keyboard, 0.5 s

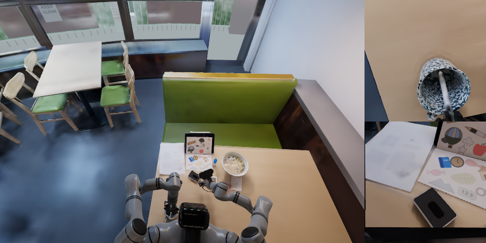R 180 1225 459, -18 87 47, 93 0 37, 34. L -41 1169 234, -8 96 -28, 96 0 -27, 10. Camera 1288, 2 76 65, 100 -2 0

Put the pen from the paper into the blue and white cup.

R> a1 L> f5 w1 z21
